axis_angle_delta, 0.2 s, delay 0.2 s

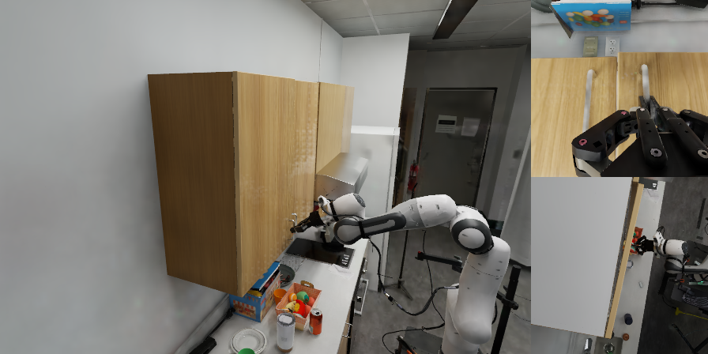R 699 32 589, 82 8 -57, -10 100 0, 9. Camera 137 1158 1195, 52 -81 -27, -84 -54 0

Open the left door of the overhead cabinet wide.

position: -9.0 1.0 0.0; rotation: -0.03 0.07 -1.00 5.2; gripper: 0.0
